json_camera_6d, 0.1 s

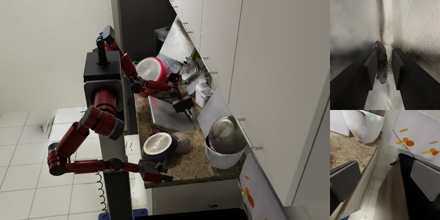R 13 331 1600, 91 25 34, 27 28 -92, 77. L 183 29 2417, 42 73 54, 90 -39 -18, 21. Camera 1459, 0 -83 -56
{"right": {"position": [0.013, 0.331, 1.600], "rotation": [0.323, -0.927, -0.189, 0.272, 0.282, -0.920], "gripper": 0.077}, "left": {"position": [0.183, 0.029, 2.417], "rotation": [-0.083, -0.562, 0.823, 0.904, -0.390, -0.175], "gripper": 0.021}}

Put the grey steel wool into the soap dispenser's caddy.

{"right": {"position": [0.013, 0.331, 1.600], "rotation": [0.322, -0.927, -0.189, 0.272, 0.282, -0.920], "gripper": 0.077}, "left": {"position": [0.183, 0.031, 2.418], "rotation": [-0.084, -0.562, 0.823, 0.903, -0.391, -0.176], "gripper": 0.019}}
